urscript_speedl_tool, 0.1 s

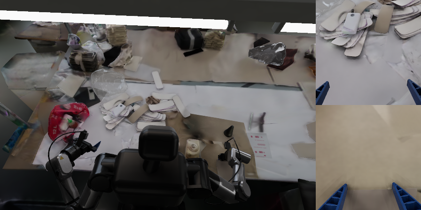R 525 1349 413, 0 97 23, 100 0 0, 61. L -423 1103 466, 34 57 75, 91 1 -42, 101. Camera 1362, 1 83 56, 100 -1 0

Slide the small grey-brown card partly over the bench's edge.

speedl(in_tool([-0.047, 0.010, -0.012, -0.07, 0.03, 0.18]), a=5) # right
rq_move(103) # right
speedl(in_tool([0.000, 0.000, 0.000, 0.00, 0.00, 0.00]), a=5) # left
rq_move(0) # left
